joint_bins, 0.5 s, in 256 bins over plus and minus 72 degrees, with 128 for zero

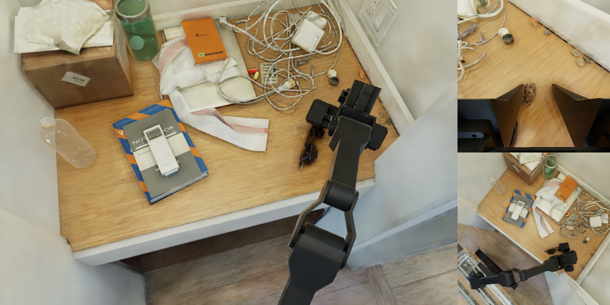R joints -34 150 124 -24 2 2, 533 -370 18, 51 -38 -77, -60 -80 0, 47. Camera 148 7 775, 42 -7 -91, -17 -99 0

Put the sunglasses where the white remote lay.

130 104 107 123 128 128 143
